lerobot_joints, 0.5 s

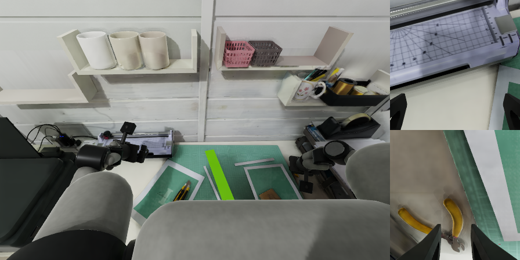R joints 4 77 -14 -111 -81 -38 -45, 404 -419 36, 22 -27 -94, 33 93 -19, 27. L joints 29 38 28 -144 25 67 -23, 446 301 142, 64 -17 -75, -25 -97 1, 90. Torso joints 702. Base. Camera 62 60 656, 70 -1 -71, -1 -100 0
{"right_j1.pos": 4.1, "right_j2.pos": 77.2, "right_j3.pos": -14.3, "right_j4.pos": -110.7, "right_j5.pos": -81.1, "right_j6.pos": -38.1, "right_j7.pos": -44.7, "right_grip.pos": 29, "left_j1.pos": 29.0, "left_j2.pos": 37.8, "left_j3.pos": 28.1, "left_j4.pos": -143.9, "left_j5.pos": 24.7, "left_j6.pos": 67.0, "left_j7.pos": -23.0, "left_grip.pos": 100, "t1.pos": 702.3, "forward.pos": 0.0, "left.pos": 0.0, "turn_left.pos": 0.0}

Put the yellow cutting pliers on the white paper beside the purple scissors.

{"right_j1.pos": 3.4, "right_j2.pos": 74.0, "right_j3.pos": -14.1, "right_j4.pos": -107.5, "right_j5.pos": -84.0, "right_j6.pos": -40.1, "right_j7.pos": -43.5, "right_grip.pos": 29, "left_j1.pos": 29.0, "left_j2.pos": 37.8, "left_j3.pos": 28.1, "left_j4.pos": -143.9, "left_j5.pos": 24.7, "left_j6.pos": 67.0, "left_j7.pos": -23.0, "left_grip.pos": 99, "t1.pos": 702.3, "forward.pos": -0.2, "left.pos": -0.3, "turn_left.pos": 0.0}
